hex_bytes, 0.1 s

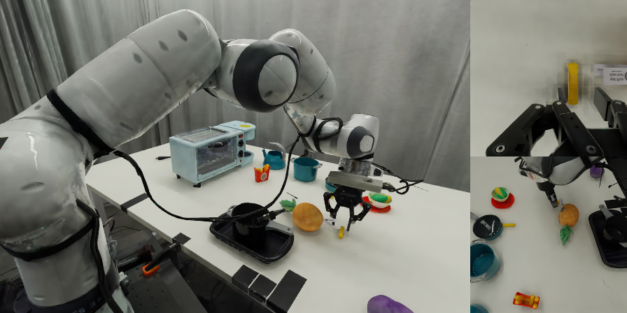R 333 472 614, -15 97 -21, -86 -2 51, 40. Camera 494, 0 36 93, 100 1 0

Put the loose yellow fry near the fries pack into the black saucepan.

7FF7FA8037F98087F9FFE
